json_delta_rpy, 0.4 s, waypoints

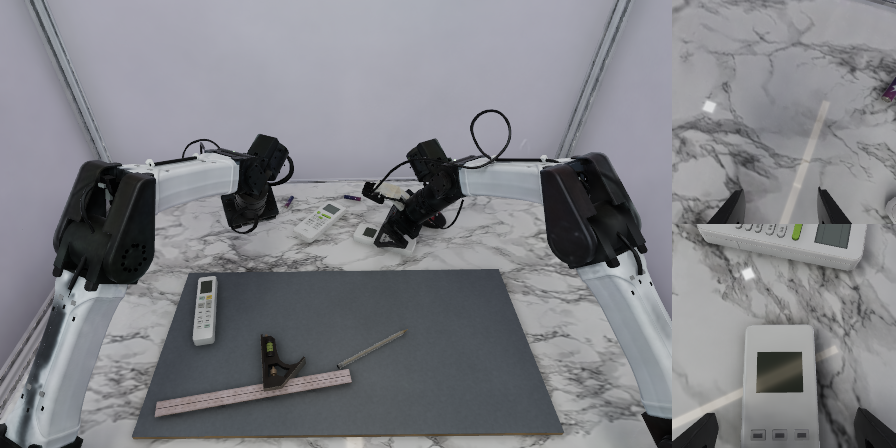R 513 -89 33, 27 56 -79, 90 -43 0, 82. L 533 209 69, 56 22 -80, 35 -94 -1, 42. Camera -186 36 656, 76 -2 -65, -3 -100 -1

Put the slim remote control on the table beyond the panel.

{"right": {"position": {"x": -20.5, "y": -24.0, "z": 60.2}, "rotation": {"roll": -2.7, "pitch": 2.0, "yaw": -0.9}, "grip": 0.61}, "left": {"position": {"x": -68.1, "y": 20.9, "z": 21.9}, "rotation": {"roll": -0.2, "pitch": -1.0, "yaw": -4.4}, "grip": 0.73}}
